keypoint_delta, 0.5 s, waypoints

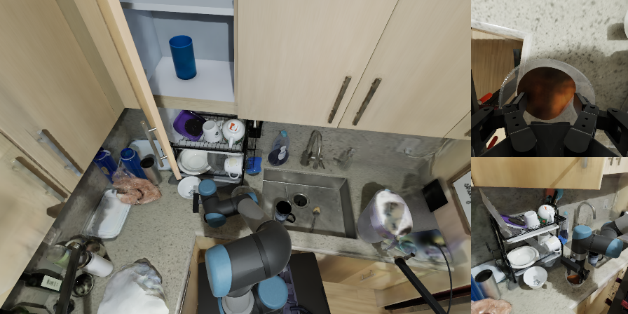R -120 1188 517, 0 100 1, -6 -1 100, 65. Camera 1300, 0 80 60, 100 0 0

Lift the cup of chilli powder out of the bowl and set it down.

R509501486495502482505499522
